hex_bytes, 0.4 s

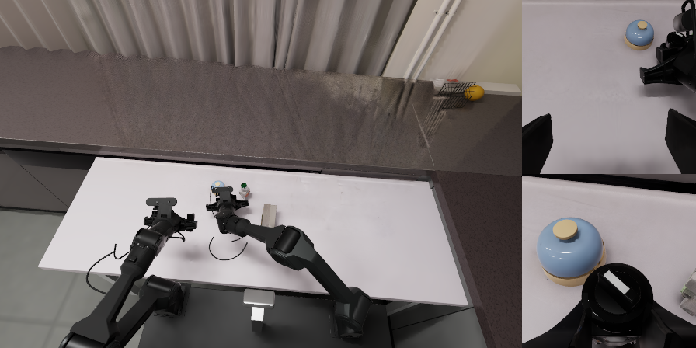R -117 987 568, -8 62 78, 99 -2 12, 27. L -255 836 410, 7 74 67, 100 0 -10, 86. Camera 1015, 2 82 57, 100 -2 0

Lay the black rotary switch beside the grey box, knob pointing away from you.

95080C6F284F86B869FFF800800800800800800222
